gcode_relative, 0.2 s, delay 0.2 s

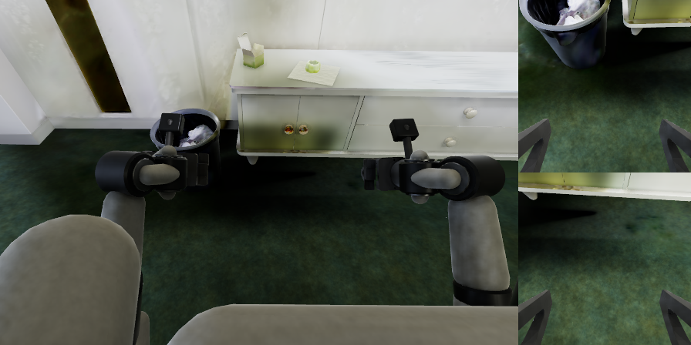R 487 -232 429, 72 -1 -69, 2 -100 4, 89. L 491 236 439, 74 1 -67, -2 -100 -3, 89. Base. Camera 67 58 859, 70 0 -72, 1 -100 0

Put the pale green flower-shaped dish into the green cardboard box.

T1 G91 G1 X-10.5 Y5.4 Z-1.0 A0.3 B1.8 C0.4 S88.9
T2 G91 G1 X-9.8 Y-1.4 Z2.1 A0.2 B1.9 C-0.3 S89.0
